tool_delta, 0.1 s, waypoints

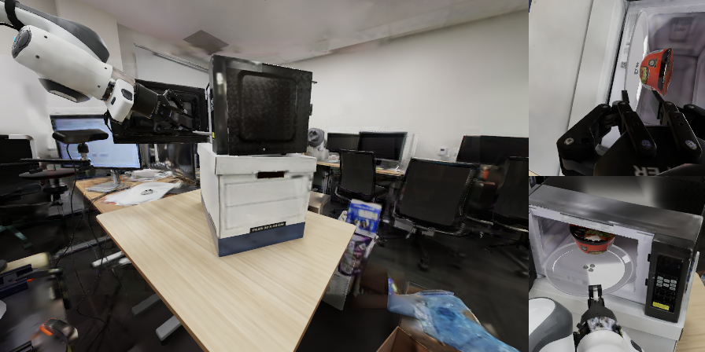R -266 -21 639, 59 36 72, 21 -93 29, 34. Camera 388, 1 24 97, 100 -5 0

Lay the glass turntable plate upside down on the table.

R502494498500504500500
